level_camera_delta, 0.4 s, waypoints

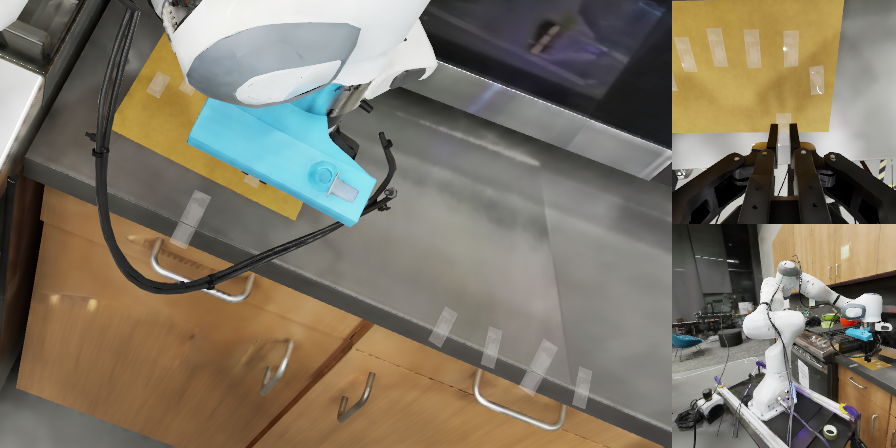R 186 816 457, -1 100 3, 93 2 -38, 13. Camera 1008, 27 86 43, 95 -30 0

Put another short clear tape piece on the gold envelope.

R448496527496499499487
